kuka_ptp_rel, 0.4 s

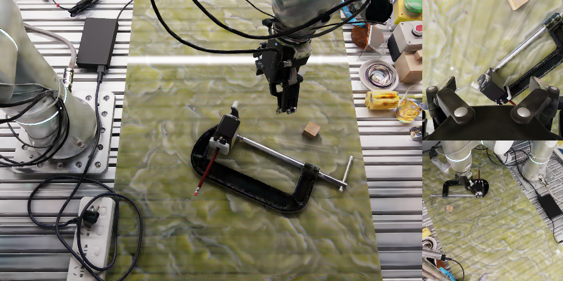R joints 7 -10 10 122 -6 37 0, 482 15 165, -6 -8 -100, 35 -94 5, 93. Camera 358 -358 835, 0 37 -93, 100 0 0

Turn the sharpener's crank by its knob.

PTP_REL {A1 3.26, A2 -3.40, A3 4.81, A4 2.91, A5 -9.21, A6 -2.54, A7 -19.65}
GRIP(93.4)
